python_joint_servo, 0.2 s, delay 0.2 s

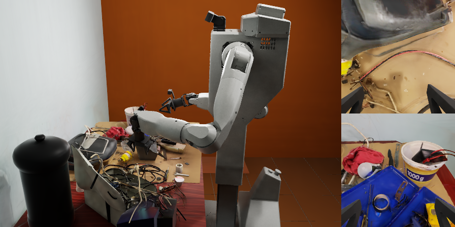R joints 30 -4 -4 126 -3 -26 0, 453 -255 185, 94 -2 -33, -1 -100 3, 89. L joints 18 48 -37 -102 -29 17 79, 489 235 97, 2 -22 -98, -97 24 -7, 75. Camera 90 1793 901, 14 -93 -34, -99 -15 0
right.servo_j([0.527, -0.068, -0.064, 2.206, -0.059, -0.452, -0.006])
right.gripper.move(0.089)
left.servo_j([0.315, 0.840, -0.646, -1.787, -0.499, 0.300, 1.384])
left.gripper.move(0.075)

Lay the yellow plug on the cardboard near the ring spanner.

right.servo_j([0.524, -0.066, -0.060, 2.210, -0.056, -0.458, -0.009])
left.servo_j([0.398, 0.776, -0.639, -1.636, -0.423, 0.198, 1.355])
left.gripper.move(0.076)
